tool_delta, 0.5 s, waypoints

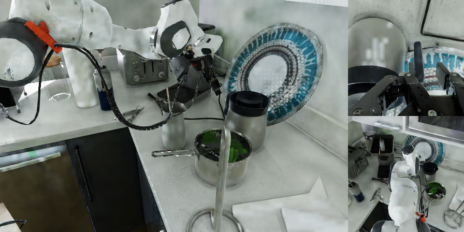R 149 368 790, 45 88 15, -18 -7 98, 36. Camera 545, -1 52 85, 100 2 0

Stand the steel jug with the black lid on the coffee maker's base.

R490505518499498502501
